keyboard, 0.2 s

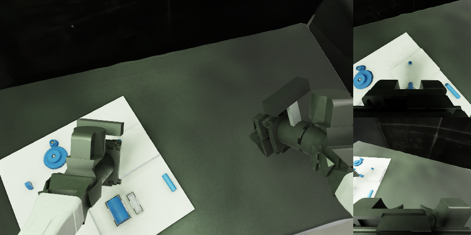R 195 620 258, -47 64 61, 80 0 60, 48. L -162 703 191, 6 83 55, 99 0 -11, 13. Camera 754, 0 90 43, 100 0 0

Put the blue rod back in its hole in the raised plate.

R> x1 L> f1 x13
